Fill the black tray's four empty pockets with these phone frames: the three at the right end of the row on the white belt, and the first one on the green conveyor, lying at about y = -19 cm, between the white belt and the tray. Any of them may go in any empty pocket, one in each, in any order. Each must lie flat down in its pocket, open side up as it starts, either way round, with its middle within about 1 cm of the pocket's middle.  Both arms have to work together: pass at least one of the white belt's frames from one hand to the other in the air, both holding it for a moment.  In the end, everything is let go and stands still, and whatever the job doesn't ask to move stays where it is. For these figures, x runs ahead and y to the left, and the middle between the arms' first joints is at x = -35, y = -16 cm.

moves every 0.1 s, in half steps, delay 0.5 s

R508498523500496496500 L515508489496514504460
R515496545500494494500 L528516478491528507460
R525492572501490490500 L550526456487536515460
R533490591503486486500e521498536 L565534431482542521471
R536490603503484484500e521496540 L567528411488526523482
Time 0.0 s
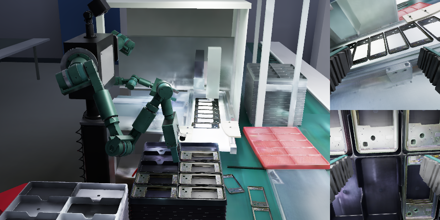C520 R513676582520598499489501401080e461655565 L520683814592538492479530407080e386660837

R536490607501484484500 L562526400494508526494
R538488611501484484500 L553522388496492526500
R538488609501484484500 L547520385498480526500
R538488611503482482500 L541520381498472526500e603564329
R538488611503482482500 L539524381500466524500
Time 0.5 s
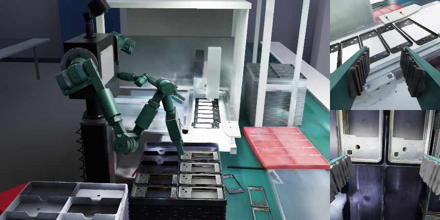C520 R519675599528596502499502400080e464656571 L532690801580547464452515414035e408661859

R538490611501484484500 L533524386502464522500
R538488609501484484500e516488549 L526522394502464520500
R533488599501484486500e515488541 L518516419503472514500
R529490590501486486500 L512510443503482510500
R523492568503490490500 L506506472502492504500
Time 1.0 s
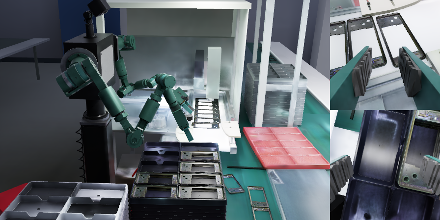C520 R530671632544589510518502402080e469656588 L546698769570568477469500405032e442676828

R515494545502494494500 L503502492
R508496521 Le511500517
R502498506 Le513500517
hold
hold
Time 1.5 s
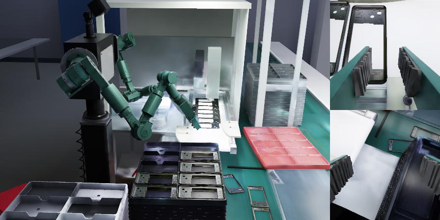C520 R538669657553583519533500406080e472654599 L550702750564576494491500400032e454675797

hold
L504516500
L510530501
L508530501
L506526500
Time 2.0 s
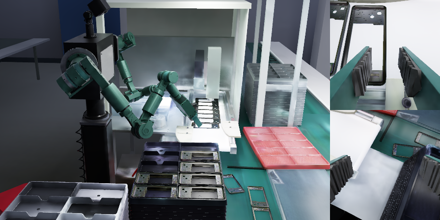C520 R539669660554582519534500406080e472654602 L550703750564576494491500400032e456675798

L506520500e511498515
L504514500e513498515
L502510502
L502508502
L500508500
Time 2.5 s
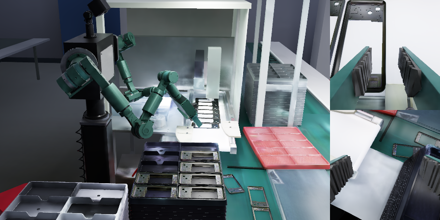C520 R539669660554582519533500406080e472654602 L552707750565576494491499400032e456675799

L500506500
Re505496490 L500504500502500500469
Re505496490 L500502500502500500469
L498500500500500500478
L500500500500500500490
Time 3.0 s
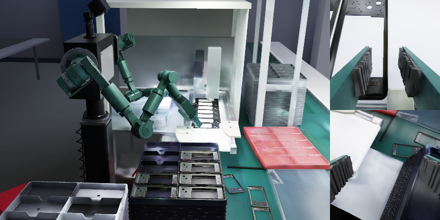C520 R540669660554582519533500406080e472654602 L553711750564576494491499400032e457675801

hold
hold
hold
R500498504500494500460 L500492500
R499494510502486498460 L500482500
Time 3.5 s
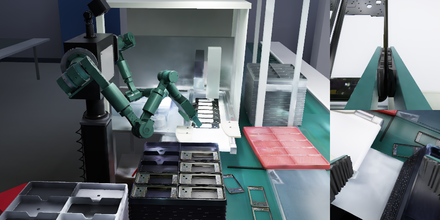C520 R539669660554582519533500406080e473653601 L553711750565576495491500400005e457675801

R499492516502480498460 L500468500e518494503
R498490520502476498471 L500452500e524492500
R496486524504470496482 L486446475500516500496
R496486526504466496494 L470446450500534500496
R496486528506466496500 L461442437500548500496
R496484530506464496500 L455438430500556500496
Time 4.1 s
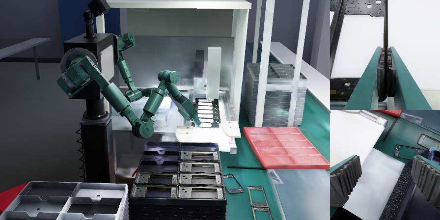C520 R539668662553581524540500408054e473653599 L552709750564576495491500400005e458675801

R496482532504462496500 L455440428498558500496
R496482530504462496500 L455444430498560500496
R496484530506464496500 L457446433500560498496
R496484530506464496500 L459446433500560498496
R496482530504462496500 L459446435500560500496
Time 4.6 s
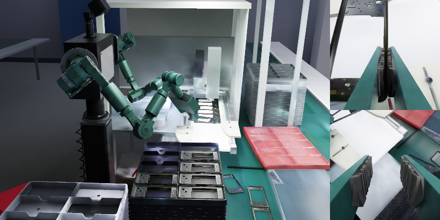C520 R538664670544578544569502428032e475651594 L544692737558577473458500409005e464672802

R496482530504464498500 L461446435500560500496
R496484530506466498500 L461448435500560500496
R496484528506468496500 L459448437500560500496
R496486522504474498500 L464452443498554500496e545454459
R497488518502478498500 L468456449498548500496e537454457
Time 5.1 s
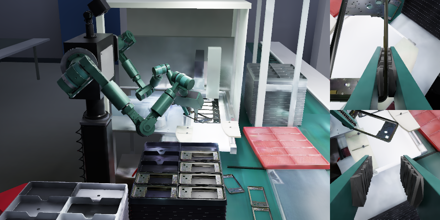C520 R536660677529575560589501455032e478647592 L532679719536577447418500443005e476667803

R497492514502484498500 L475468462500534500496
R499494510502490500500 L484476473500524498496
R500496506 L493488487500512498496
L500496496
hold
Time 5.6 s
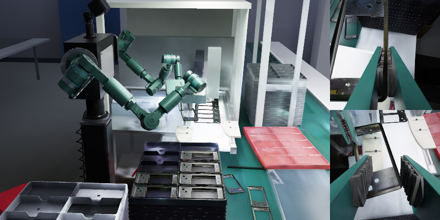C520 R536656684512571569599500483032e483641595 L521667703503577436400500495005e490655796

hold
R500514506
R499526514502500502500
R499532516
R501532514502500502500
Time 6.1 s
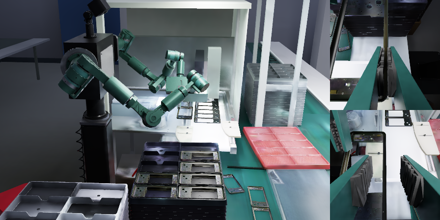C520 R536655686508571570599500489032e484639597 L519663698494577436400501510005e495649791

R499528510
R500524506
R500514504502500500468
R500504502502500500468
R500500500500500500478
R500500500500500500490
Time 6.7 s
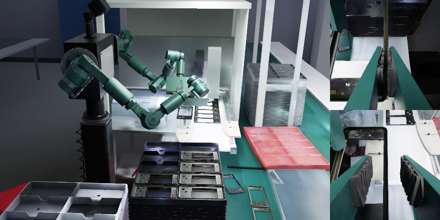C520 R536662689507570571599501489032e482642598 L519663698494577436400501510005e495649791

hold
hold
hold
hold
hold
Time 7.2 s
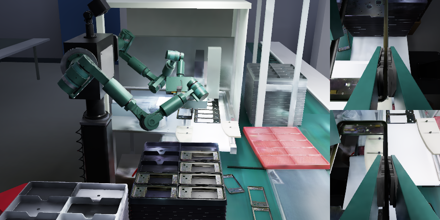C520 R536664689507569572599501489005e481643598 L519663698494577436400500510005e495649791

hold
hold
L500500500500500500526
L500500502500500500526
L498500500500500502518
L500500500500500502507
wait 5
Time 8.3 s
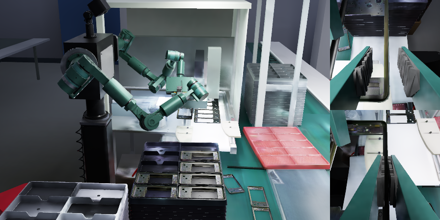C520 R536664690507569572599501489005e481643598 L519663699494577436400500510030e495650791

R505502488497516510496 L505482514500492500500
R510504479494530520496 L510466529500486500500
R516510473492546527496 L526488552500466498500
R520514469491560533496 L541514571500446498500
R518518471495564534496 L544540580500440500500
R518518473498566532496 L544556580500438500500
R520520477500568530496 L544564586502438500500
R520522479500570528496 L543568590500440500500
R518524479504570526496 L545570592500442500500
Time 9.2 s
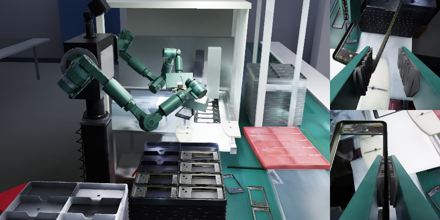C520 R539666684515575564587521455005e480645599 L524660709511576436401500484030e491654797

R517524481506570523496 L545568592502444500500
R517528481509572519496 L543566594500448500500
R519528483513572517496 L543566594500450500500
R519530483515572515496 L543566596500452502500e447522514
R519530483517572511496 L543564596500454500500
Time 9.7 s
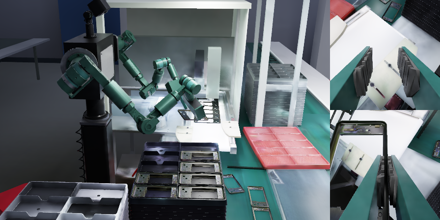C520 R544671678529581550538539416005e477649604 L536675730542576451424500435030e477666807

R517534485519570509496 L538560585500458500500
R517536485521570508496e449524558 L534554579502464500500
R519538485526570504496 L526538560502474500500
R521540486528570500496 L517526539500482500500
R521544486528570498496 L509514519500490500500
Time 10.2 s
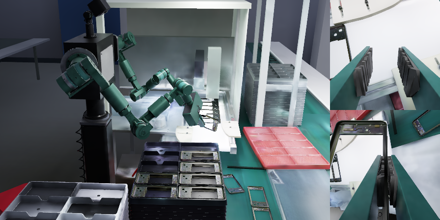C520 R550679672545583533468550420005e468656615 L548692756560576476464500407030e463674814

R521548486530568496496e460514525 L502504504
R523558486535566493496e465514509
R527564482535564489496
R531582484525546492496
R535596487514526495496e511502481
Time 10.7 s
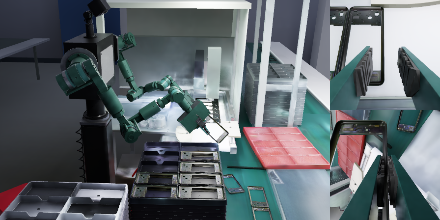C520 R556688668560578517427562473005e455661629 L555703772564576493489500401030e458676816

R531598488506512498496e531502460
R529598488
R523574494
R514550497
R508522499
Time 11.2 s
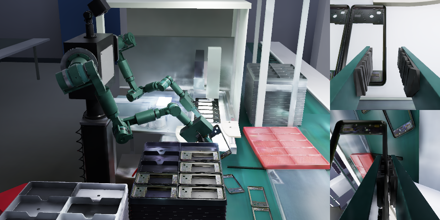C520 R563707664570571503432566533005e447663635 L555703772564576494490500401030e457676816

Re505500488
Re503502488
hold
hold
hold
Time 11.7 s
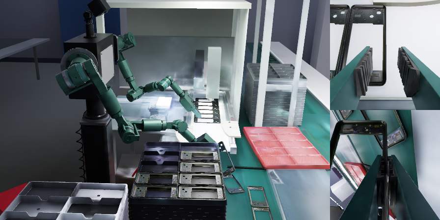C520 R569728663570571502433565536005e453662630 L555703772564576494490500401030e457676816

R506502502503498512496
R512504505508496525496
R516508501506498521496
R512520501505500514496
R496516498504500506496
R486506497
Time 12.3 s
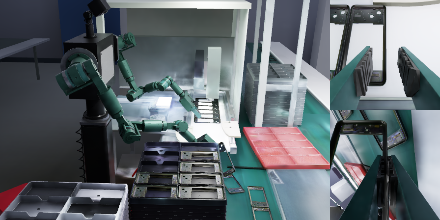C520 R569728662569572502432564536005e455661629 L555703772564576494490500401030e457676816

R479508506e489516485
R483502519504498500496e493510487
R484498521
R483500519504500502496
R485500517504498502496
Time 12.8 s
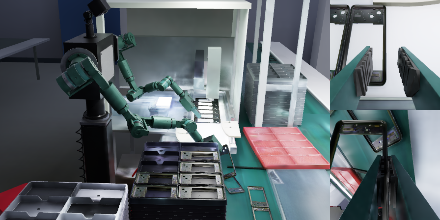C520 R571731663559580507424553537005e464655628 L555703772564576494490500401030e457676816

R487502515
R489502511502500500496
R493500510e501504488
R498496502e507502483
R502492494
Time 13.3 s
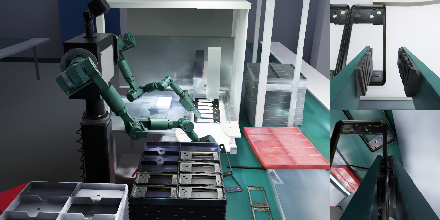C520 R567731667559581509423551538005e461658627 L555703772564576494490500401030e457676816

R503482492
R502470494
R502468496
R500470498
R500486498
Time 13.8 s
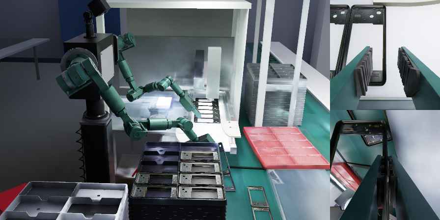C520 R565730669558581511423550538005e461659625 L555703772564576494490500401030e457676816

hold
hold
hold
hold
R506474500
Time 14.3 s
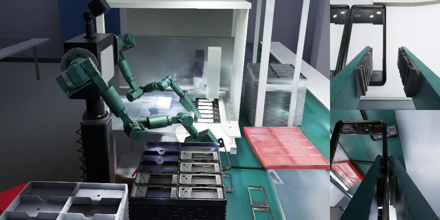C520 R565723668558580511423551539005e461659624 L555703772564576494490500401030e457676816

R514450503
R520422500
R521402494
R511394485
R502394474
R489402459488486497496
R478408450476470494496
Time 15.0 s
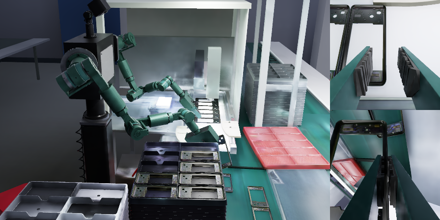C520 R567714668557581511422550538005e463657624 L555703772564576494490500401030e457676816

R470432448465456491496
R468450445455448491496
R468464447450448492496
R470472450450446492496
R468478449450446492496
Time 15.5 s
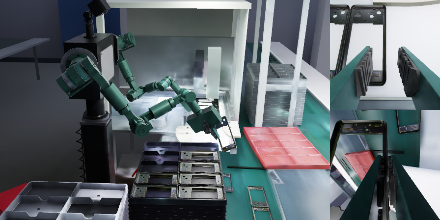C520 R566686660558581510420554524005e469654617 L555703772564576494490500401030e457676816

R468484447450446492496
R466490447450446494496
R466494447448448496496
R466500445448448496496
R464504443450448496496
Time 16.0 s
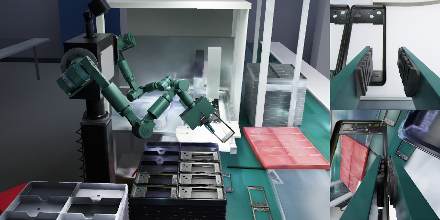C520 R558677648560580505428557462005e473653600 L555703772564576494490500401030e457676816

R463514439450452498496
R463520437452454498496
R472522448472472500496
R481524458490490501496
R490514479
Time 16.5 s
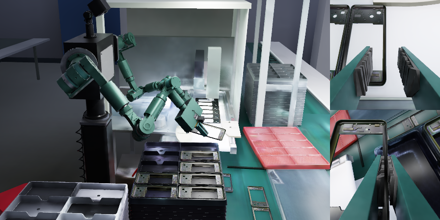C520 R547675633564577499470523407005e474646576 L555703772564576494490500401030e457676816

R496504494
hold
hold
hold
R500514504500502498496
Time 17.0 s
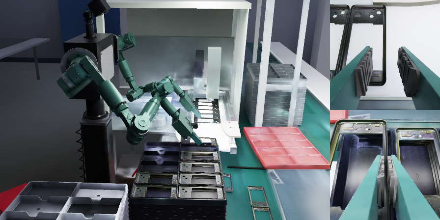C520 R541680621564576495492500400005e471642562 L555703772564576494490500401030e457676816

R497528510
R497528508
R500522502
R504514498
R508508499
R510502501
R508500501e508486495
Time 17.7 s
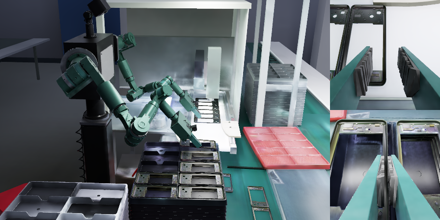C520 R540683622565576495492500400005e470644562 L555703772564576494490500401030e457676816

R504500500496500494496e504490494
R500496500493500489496
R498500500485500491496
R498504502477500492496
R500504506478498496496
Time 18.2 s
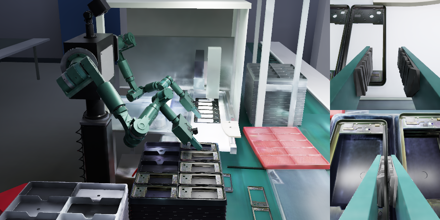C520 R541686622565576495492501400005e469645563 L555703772564576494490500401030e457676816

R500500506482500501496
R500500502490500501496
hold
hold
hold
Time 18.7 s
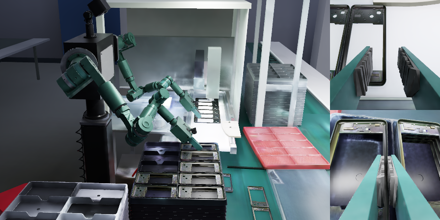C520 R541687622570570486492488401005e471645567 L555703772564576494490500401030e457676816

hold
R500498502500500500514
R500498502500500500510
R500498502
R500500504
R500490502
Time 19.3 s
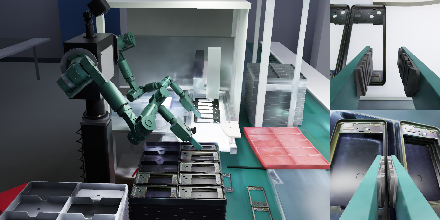C520 R541687623570569481492482402005e472646571 L555703772564576494490500401030e457676816

R500480500
R502468500
R502460500
R504470526504500498500
R506484553508500499500
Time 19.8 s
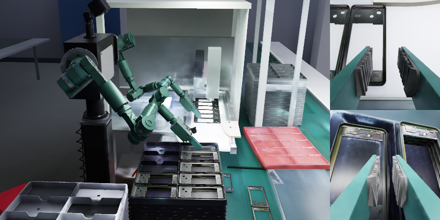C520 R541686623570569481492481402015e473645571 L555703772564576494490500401030e457676816

R506488577512498499500e518498552
R509488589512496499500e517500561
R513494595512496499509
R513500595514498499509
R515514591514498499500
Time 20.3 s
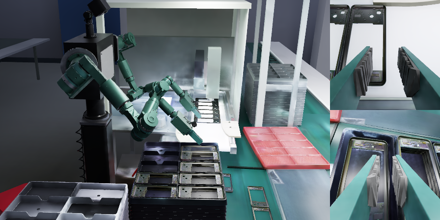C520 R542679628570569483493484402015e476643576 L555703772564576494490500401030e457676816

R517528588512498499500
R517550571508498499500
R518568556506498498500
R517580535
R519586517
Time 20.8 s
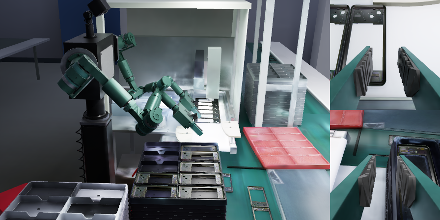C520 R545679650571570492494495400024e478645590 L555703772564576494490500401030e457676816

R521590512e470530522
R523588510e472528526
R528586506
R534584503
R540572499
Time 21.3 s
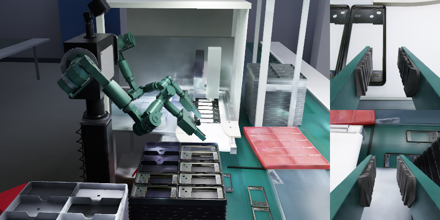C520 R551695665572569498495501400024e474651602 L555703772564576494490500401030e457676816

R544562497500498500500
R540552499502496500500
R536546501502494500500
R532536502500494500500
R526528504500494498500
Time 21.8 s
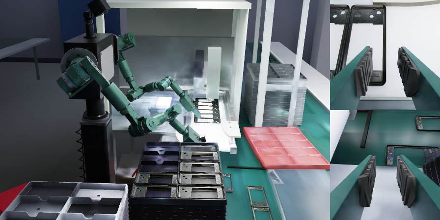C520 R560721666572570497496501400024e470654609 L555703772564576494490500401030e457676816

R520520506
R514516503502496500500
R510506505
hold
hold
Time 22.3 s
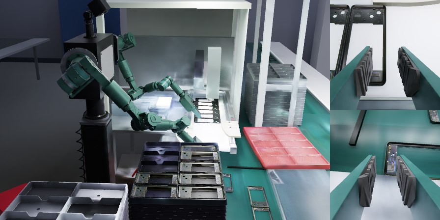C520 R570733666572569502501502400024e472651617 L555703772564576494490500401030e457676816

hold
hold
R504508500500498500500
R508516501500494500500
R508516505500494498500
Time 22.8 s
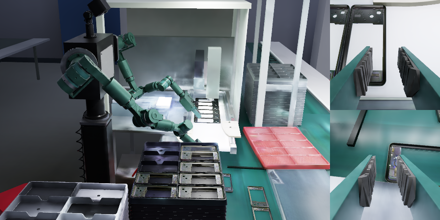C520 R572735666572569503502503400024e473648620 L555703772564576494490500401030e457676816

R506514504500496498500
R504510504500496500500
R504506504
R502506504502498500500
R500508502
R500506500
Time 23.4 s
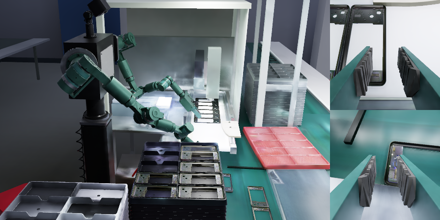C520 R573739666573569506506502400024e474646624 L555703772564576494490500401030e457676816

R500506500500498500500
R500506500
R500506502
R498506502
R498506502
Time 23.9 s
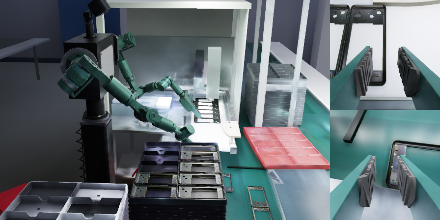C520 R574740666572569508508503400024e474645629 L555703772564576494490500401030e457676816

R500506500
R498506500
R498506502
R498504502
R500504502500500500476
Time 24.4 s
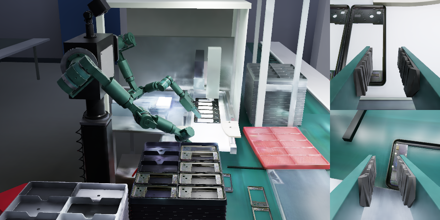C520 R574741666573568509509503400024e471647631 L555703772564576494490500401030e457676816

R500502500500500500476
R500502500500500500485
hold
hold
hold
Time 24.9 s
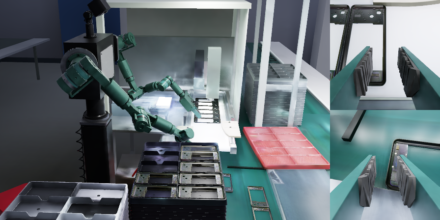C520 R575741666573568509509503400020e470647633 L555703772564576494490500401030e457676816

hold
hold
hold
hold
R502494502498502496496
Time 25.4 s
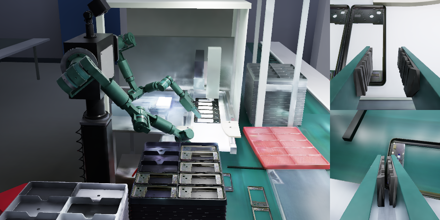C520 R575742667573568509509504400005e470647633 L555703772564576494490500401030e457676816

R502488504497504490496
R501496508497496492496
R503500514496488496496
R503498514500490496496
R503500512502490496496
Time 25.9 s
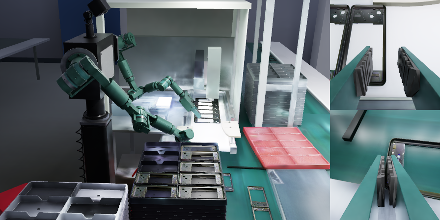C520 R574741666574567508509503400005e469648634 L555703772564576494490500401030e457676816

R506498506500490496496
R508492503498492494496
R510482495496500500496
R517476485496512504497
R511480489500506502497
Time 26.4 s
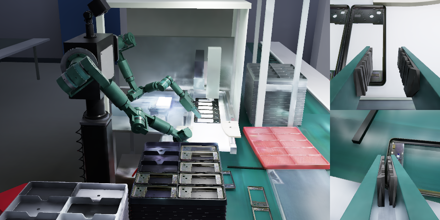C520 R575740670576563514516502401004e468649634 L555703772564576494490500401030e457676816

R506478496502502504497e535474463
R512466497500504506497e546450473
R515460485496508506497e550420508
R519452483496512502497e535414541
R516464495496506498497
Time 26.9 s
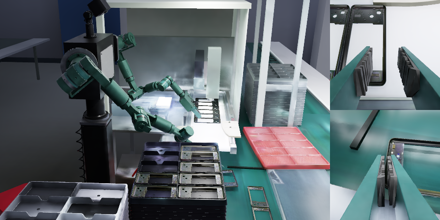C520 R577738669577563511515499401004e470646633 L555703772564576494490500401030e457676816

R504490504
hold
hold
hold
hold
